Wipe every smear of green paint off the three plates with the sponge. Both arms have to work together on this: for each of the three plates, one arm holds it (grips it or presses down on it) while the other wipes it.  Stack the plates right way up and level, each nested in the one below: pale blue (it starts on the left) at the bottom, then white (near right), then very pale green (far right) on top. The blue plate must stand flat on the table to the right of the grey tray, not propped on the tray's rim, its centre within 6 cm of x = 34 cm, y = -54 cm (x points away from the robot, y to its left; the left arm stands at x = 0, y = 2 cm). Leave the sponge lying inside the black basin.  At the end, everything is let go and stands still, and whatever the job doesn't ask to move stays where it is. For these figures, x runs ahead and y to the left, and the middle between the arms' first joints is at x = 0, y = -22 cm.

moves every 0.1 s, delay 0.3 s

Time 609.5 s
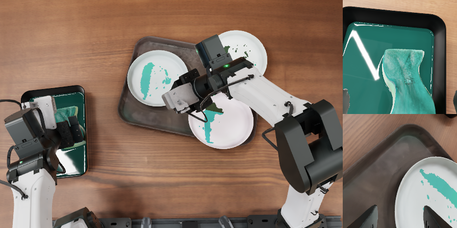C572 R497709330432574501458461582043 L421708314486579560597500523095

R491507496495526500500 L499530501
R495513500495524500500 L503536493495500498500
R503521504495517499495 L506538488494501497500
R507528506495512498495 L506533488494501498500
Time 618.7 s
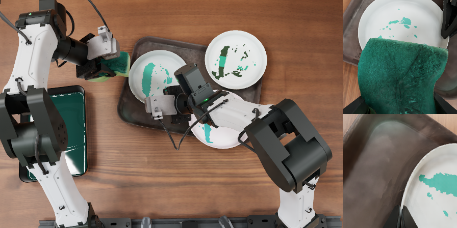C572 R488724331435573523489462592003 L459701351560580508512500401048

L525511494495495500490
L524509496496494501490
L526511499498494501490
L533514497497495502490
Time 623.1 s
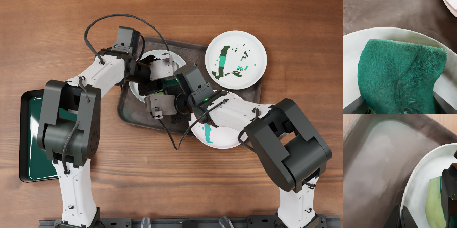C572 R488724332436573523489462592003 L494725349563577511511505401048

L492496508499497505490
L491485503499497505490
L483465503500498504490
L475448504502498503490
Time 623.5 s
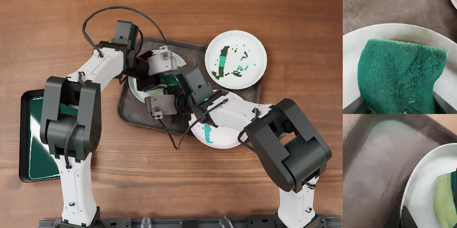C572 R488724332436573523489462592003 L494725352562578508512500401048

L463434508506498501490
L453426510509498500490
L450427509510499500490
L452432506509501499490
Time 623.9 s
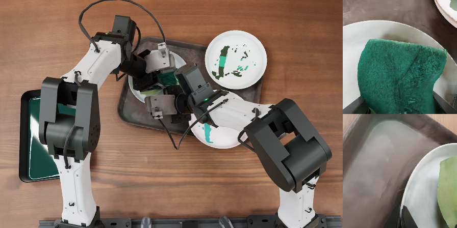C572 R488724332436573523489462592003 L490719349559581499512490401048

L462445503508502499490
L470455504509502499490
L483471503508502500490
L491481502506501500490
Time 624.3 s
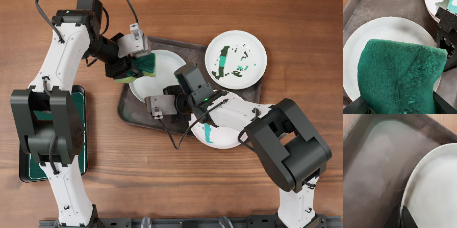C572 R488724332436573523489462592003 L475699350560580502515491402048

L495488500504501500490
L495489500504500500490
L495490500504499500490
L495490500503499500490
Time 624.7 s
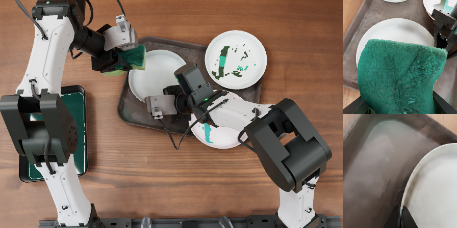C572 R488724332436573523489462592003 L470692351560580504513495401048

L496490499
L497491499
L498493499
L499496499
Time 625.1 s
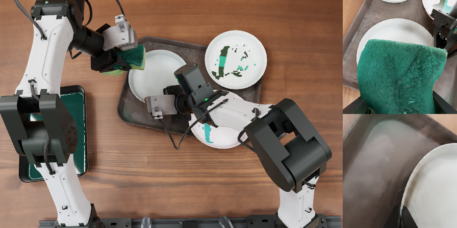C572 R488724332436573523489462592003 L469692351560580504512496401048

hold
L500503499
L500503499
L500503499
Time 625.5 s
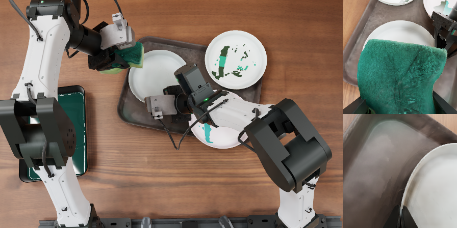C572 R488724332436573523489462592003 L469689351560579507513498401048

L500503499
L500503499
L500503499
L500503499
L500503499
L500502499
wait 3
R498489502
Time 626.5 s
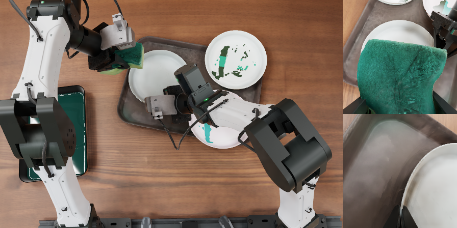C572 R488724331436573523489462592003 L469690351560579506513498401048

R495478505
R494459507
R492442511503501503498
R499428512505502505498
R503415515508503507498
R496422521512502510498
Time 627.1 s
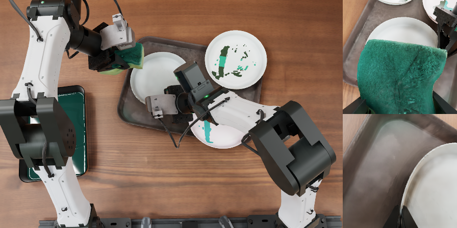C572 R490722329440578518487468594003 L469690351560579506513498401048

R489434527515501511498
R501453520512503509498
R517462513510505507498
R530462509510507507498
